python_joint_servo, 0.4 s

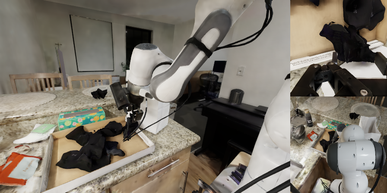R joints 4 -8 14 -150 -34 163 149, 485 156 130, 41 -7 -91, 90 -12 42, 66. Camera 21 425 401, 76 -57 -30, -59 -81 4
arm.servo_j([0.071, -0.136, 0.252, -2.622, -0.590, 2.837, 2.596])
arm.gripper.move(0.066)

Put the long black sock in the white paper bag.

arm.servo_j([-0.033, 0.062, 0.241, -2.568, -1.021, 3.010, 2.812])
arm.gripper.move(0.060)
